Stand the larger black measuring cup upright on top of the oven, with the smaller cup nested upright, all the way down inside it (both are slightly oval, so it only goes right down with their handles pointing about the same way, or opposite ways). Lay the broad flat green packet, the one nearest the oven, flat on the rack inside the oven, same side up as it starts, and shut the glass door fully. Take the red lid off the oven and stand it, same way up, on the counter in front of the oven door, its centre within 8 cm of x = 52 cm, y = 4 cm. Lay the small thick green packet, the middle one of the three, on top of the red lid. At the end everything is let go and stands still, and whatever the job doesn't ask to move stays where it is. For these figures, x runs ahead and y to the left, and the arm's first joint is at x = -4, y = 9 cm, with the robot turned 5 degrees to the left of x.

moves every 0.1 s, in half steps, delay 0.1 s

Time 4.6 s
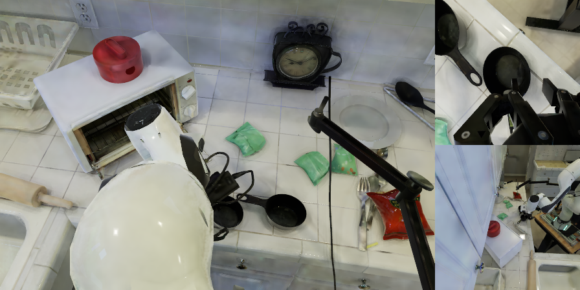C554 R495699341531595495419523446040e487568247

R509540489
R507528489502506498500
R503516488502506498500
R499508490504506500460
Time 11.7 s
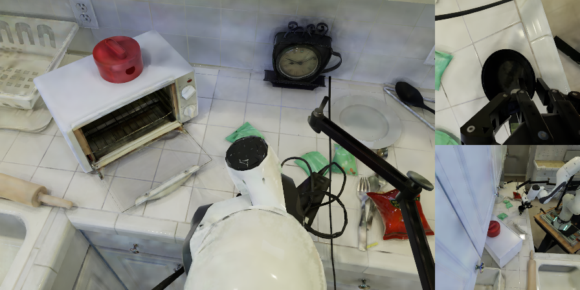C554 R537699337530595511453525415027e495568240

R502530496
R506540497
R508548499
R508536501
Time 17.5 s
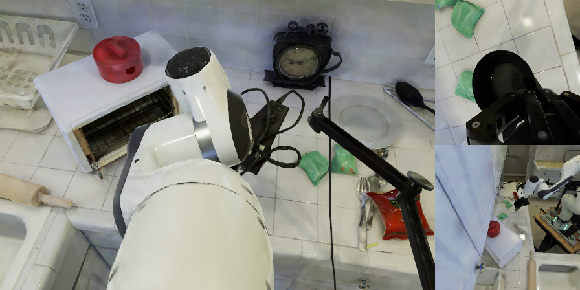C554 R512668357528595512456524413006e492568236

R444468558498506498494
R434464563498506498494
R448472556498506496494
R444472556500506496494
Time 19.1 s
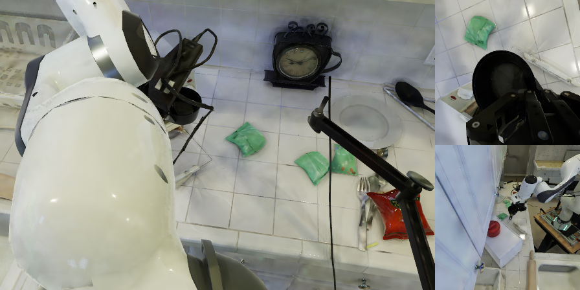C554 R473651376528595513459524412006e484569252

R423490528500506498494
R412490525500506498494
R428492524500508498494
R424492524500508498494
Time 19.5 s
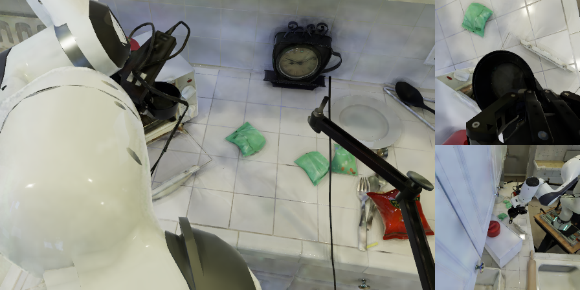C554 R462649378528595513460524411006e481570256

R420494524500508498494
R410492524500508498494
R428496522500508498494
R424496526500508498494
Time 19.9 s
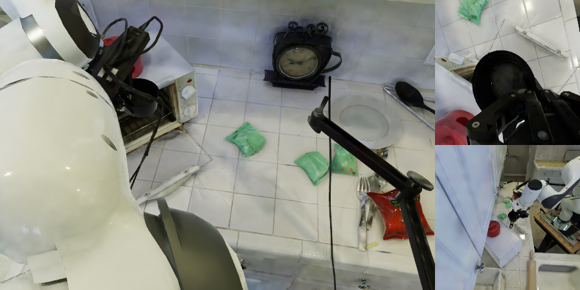C554 R450647378528595513461523411006e478571260

R421498528500508498494
R411496532502508498494
R401498537502506498494
R398500541502506498494
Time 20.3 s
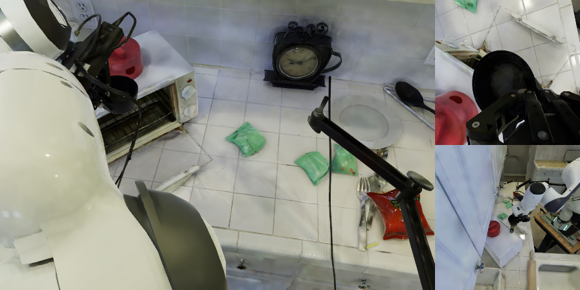C554 R439645379528595513461523411006e474573264

R404502544500506498494
R407506554502508498494
R410510562502508498494
R418512563502508498494
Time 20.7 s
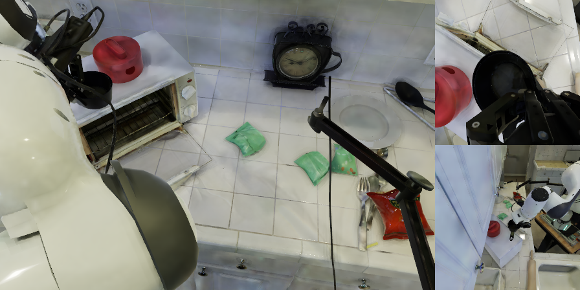C554 R424645382527595513463523410006e468577271

R421522567502508496494
R421532569502508496494
R436544561502508496494
R453554551504508496494
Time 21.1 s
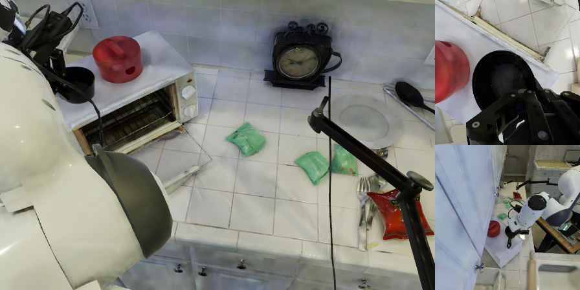C554 R413647388526596512463522410006e462583279

R474552539504510496494
R489546529506510495494
R495528525506508495494
R494516523508508497494
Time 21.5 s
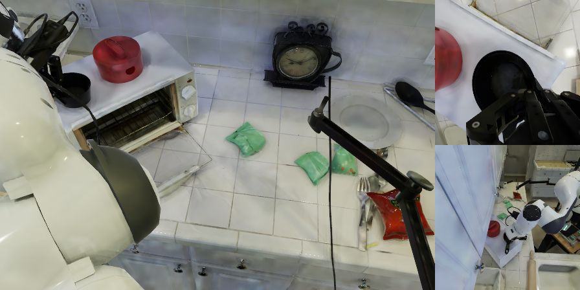C554 R409654391527596510462520410006e458588284

R494508523508506497529
R495504525510506497529
R494504523508506497528
R496506523508506497519
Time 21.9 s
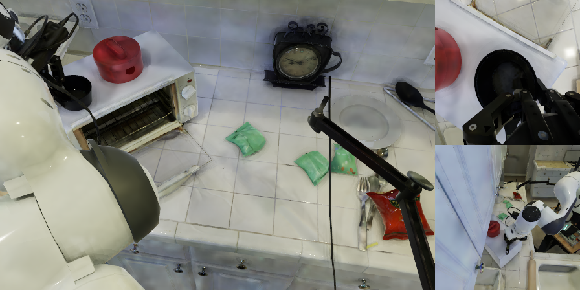C554 R409654391527596510462520410021e458589285

R490490519508506497510
R485472512506504497500
R476434501
R471404491
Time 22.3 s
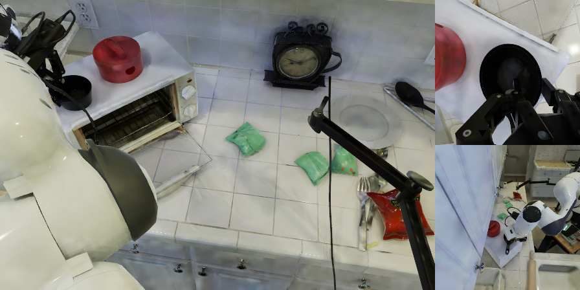C554 R407652393527595513460523411036e457590286

R479420490
R487450495
R498484500
R504504504
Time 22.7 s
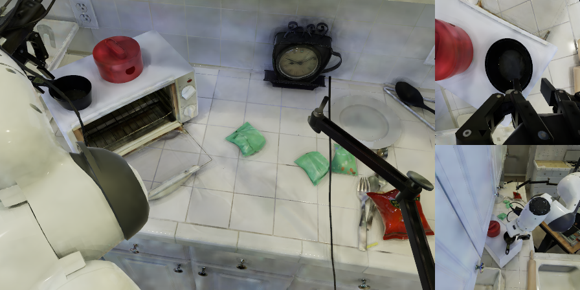C554 R404641391527595514459524412036e454591286

R506508501497500494500
R508504499497498494500
R506500499
R502496498
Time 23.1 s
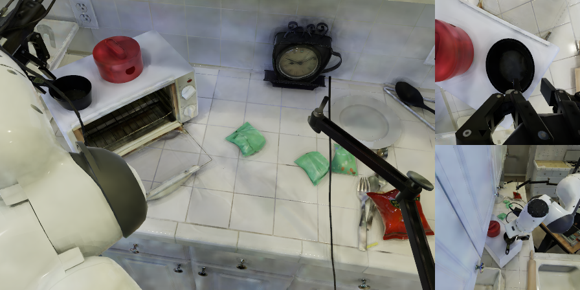C554 R404642392528595513459524412036e454593287

R500496496
R500496498
hold
hold
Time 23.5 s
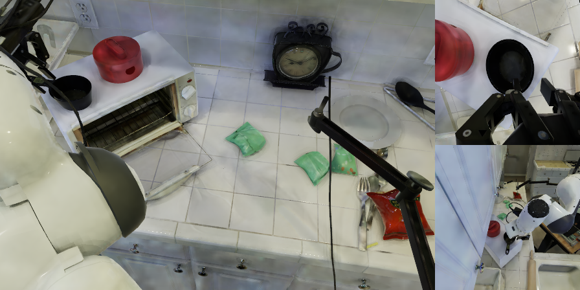C554 R404641392529595513460524412036e453593287

hold
hold
R526500483500504504500
R551498467501506508500
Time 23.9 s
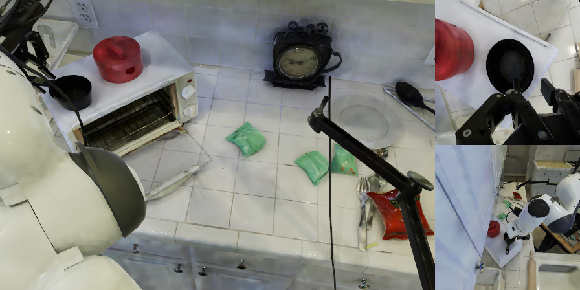C554 R404641392529595513460524411036e454593287

R553498464501506508500
R569500452501508512500
R576504442502510516500
R586510435500510518500
